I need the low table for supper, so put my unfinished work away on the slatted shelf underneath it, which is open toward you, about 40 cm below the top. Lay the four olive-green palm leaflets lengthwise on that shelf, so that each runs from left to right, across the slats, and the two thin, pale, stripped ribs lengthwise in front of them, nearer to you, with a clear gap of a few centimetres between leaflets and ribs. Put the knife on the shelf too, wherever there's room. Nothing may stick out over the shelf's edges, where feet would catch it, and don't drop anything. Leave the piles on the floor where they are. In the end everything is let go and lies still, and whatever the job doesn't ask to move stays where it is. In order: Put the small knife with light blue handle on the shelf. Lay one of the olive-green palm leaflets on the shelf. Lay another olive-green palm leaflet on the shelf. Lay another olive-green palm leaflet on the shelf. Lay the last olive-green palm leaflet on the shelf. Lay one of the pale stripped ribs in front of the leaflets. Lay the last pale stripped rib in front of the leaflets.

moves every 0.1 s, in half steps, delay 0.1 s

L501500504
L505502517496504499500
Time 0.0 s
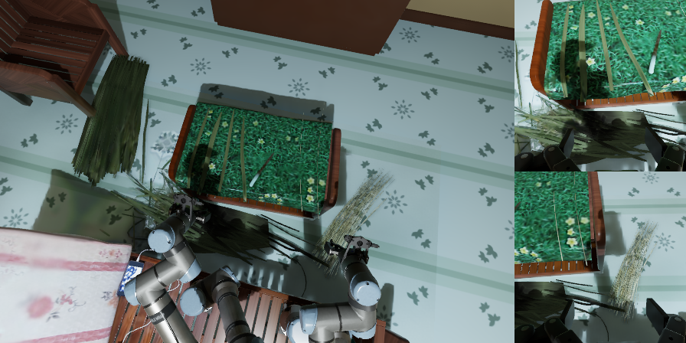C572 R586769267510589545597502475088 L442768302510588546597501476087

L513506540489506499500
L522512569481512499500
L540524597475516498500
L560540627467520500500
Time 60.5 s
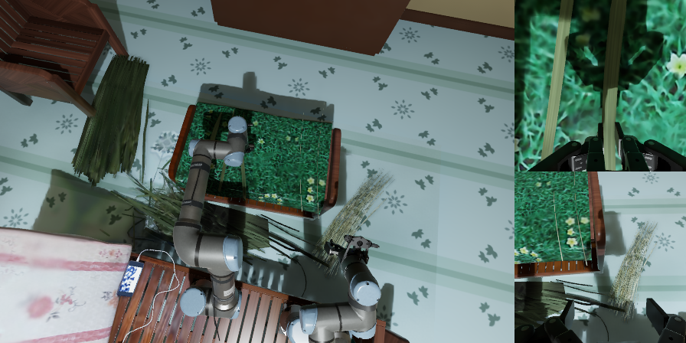C572 R586769267510589545597502475088 L484818379500600499600500507017

hold
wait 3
L499500498500498500490
L497496490502494499490
L495492481506486498490
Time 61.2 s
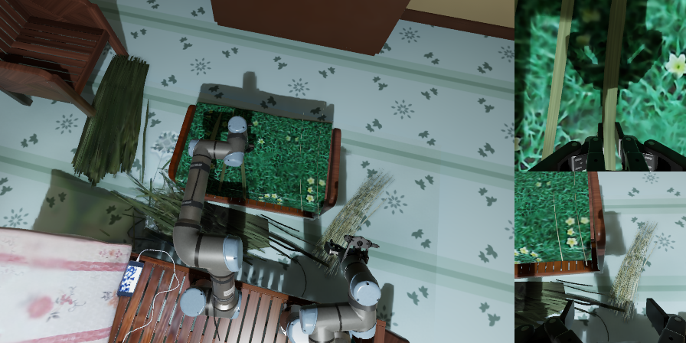C572 R586769267510589545597502475088 L484817379500600500600500507017

L491486465510476497490
L487478450513464494490
L484474432519454493490
L481472414522446490490
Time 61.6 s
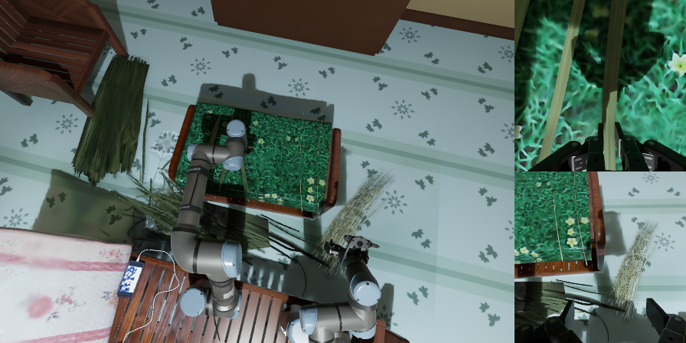C572 R586769267510589545597502475088 L483815376501600503599499516017

L479472398526438487490
L477476380526432483490
L475482364528426480490
L475492349529422476490
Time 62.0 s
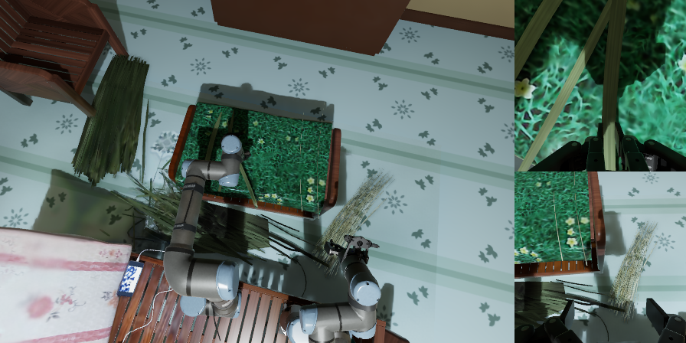C572 R586769267510589545597502475088 L480812364503599514592491539017

L476502339530418473490
L477514328531418469490
L478526322531418467490
L481538319530420465490
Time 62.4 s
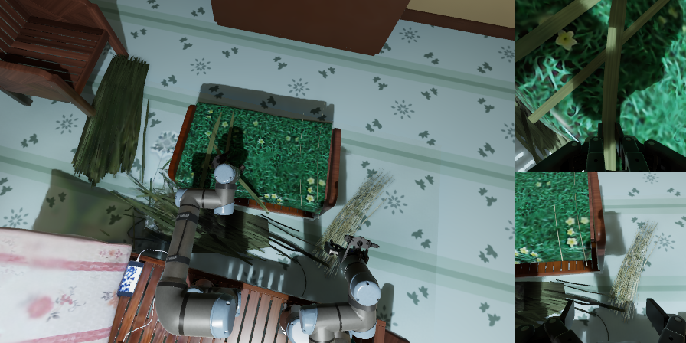C572 R586769267510589545597502475088 L477811346507596528573476565017

L483548318530422463490
L487558324529426461490
L489564331527432462490
L491568341525438462490
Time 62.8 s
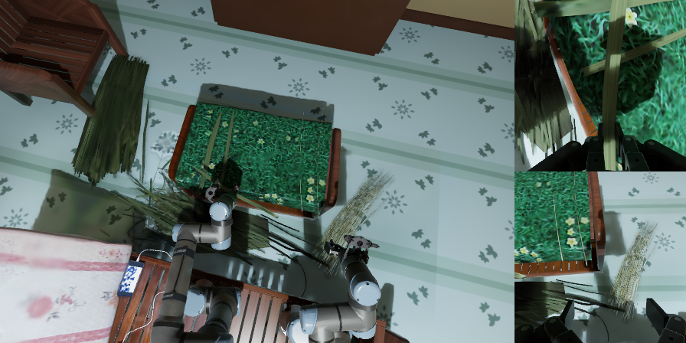C572 R586769267510589545597502475088 L475815324509590543544458580017

L493570355521444463490
L495568371520450466490
L496562391517458471490
L498554414512468476490
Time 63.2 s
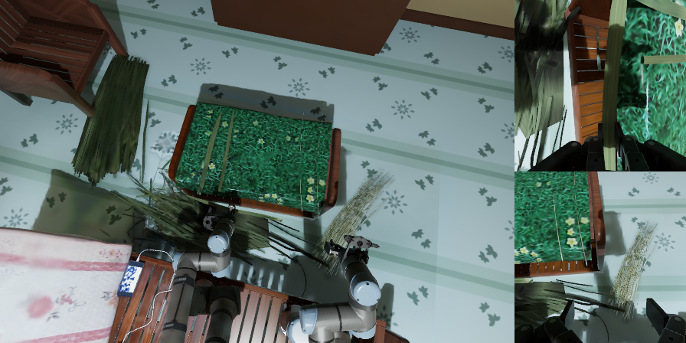C572 R586769267510589545597502475088 L474823307510584554516445582017

L498540438509476481490
L500528461505486488490
L500516477502492493490
L501510487
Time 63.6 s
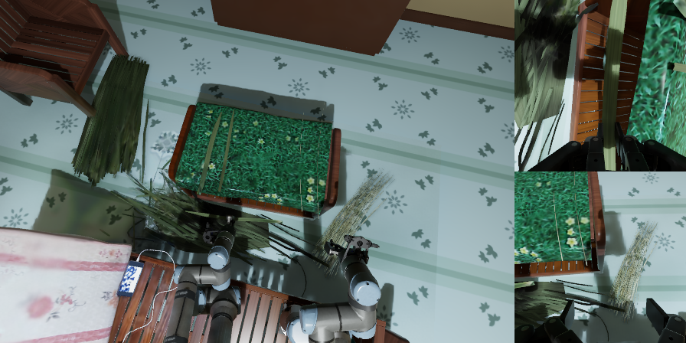C572 R586769267510589545597502475088 L473828298510580559502441580017

L500506494
L499504496
hold
hold
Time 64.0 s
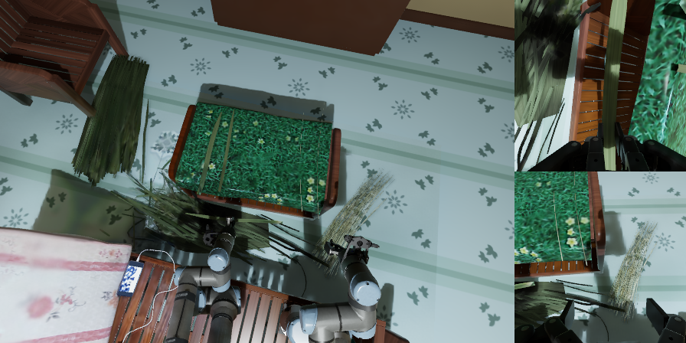C572 R586769267510589545597502475088 L473829297511580559501440580018

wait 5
L501502504
L501512512
L502524522
L503542536496502501490
L504564547
